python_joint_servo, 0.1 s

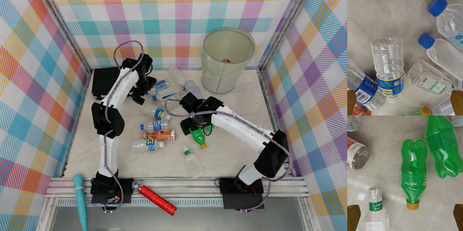R joints 46 89 81 -69 9 21, 242 -94 175, 26 5 -96, 40 -91 6, 90. L joints -20 126 127 -82 0 -81, 433 148 162, 15 -7 -99, 86 -48 16, 91. Camera -159 -1 970, 50 1 -87, 0 -100 -2
right.servo_j([0.805, 1.552, 1.406, -1.201, 0.160, 0.361])
right.gripper.move(0.090)
left.servo_j([-0.346, 2.192, 2.223, -1.425, 0.009, -1.413])
left.gripper.move(0.091)

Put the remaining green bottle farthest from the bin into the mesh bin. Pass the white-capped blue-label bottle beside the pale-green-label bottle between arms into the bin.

right.servo_j([0.837, 1.621, 1.376, -1.281, 0.208, 0.399])
right.gripper.move(0.091)
left.servo_j([-0.362, 2.248, 2.265, -1.514, -0.006, -1.452])
left.gripper.move(0.092)
